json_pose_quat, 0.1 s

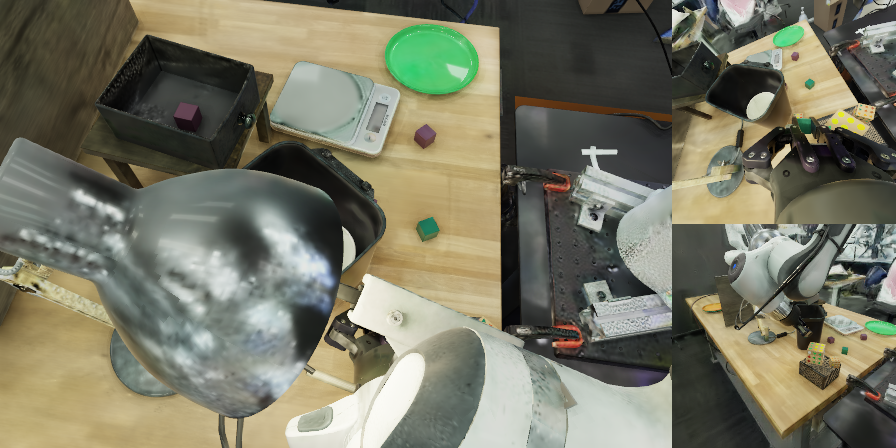R 394 168 150, 4 -72 -70, -94 20 -26, 25. Camera 439 331 691, 4 -44 -90, -99 -13 2
{"arm": {"position": [0.394, 0.168, 0.150], "rotation": [0.209, 0.541, -0.746, 0.328], "gripper": 0.025}}

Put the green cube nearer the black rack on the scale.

{"arm": {"position": [0.359, 0.117, 0.165], "rotation": [0.236, 0.477, -0.771, 0.350], "gripper": 0.000}}
